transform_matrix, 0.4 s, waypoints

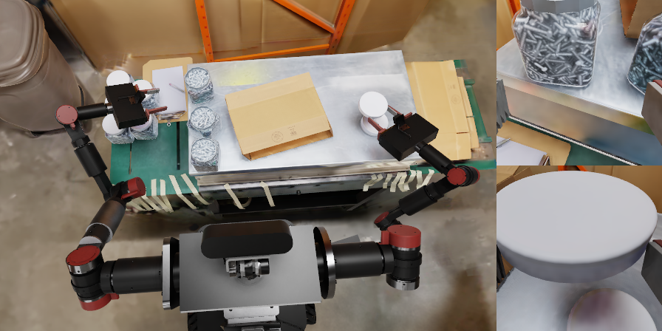R 440 -457 312, 83 43 -37, 47 -88 1, 69. L 570 268 268, 33 -86 -38, -93 -36 0, 67. Camera -6 -3 1303, 29 -2 -96, -7 -100 0
right matrix: 0.317 0.467 0.825 0.440 0.182 -0.884 0.430 -0.457 0.931 0.014 -0.365 0.312; gripper: 0.069
left matrix: 0.138 -0.932 0.335 0.570 -0.356 -0.362 -0.862 0.268 0.924 0.000 -0.382 0.268; gripper: 0.067

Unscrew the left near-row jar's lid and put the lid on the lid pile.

right matrix: 0.318 0.463 0.828 0.423 0.177 -0.887 0.427 -0.513 0.931 0.011 -0.364 0.281; gripper: 0.063
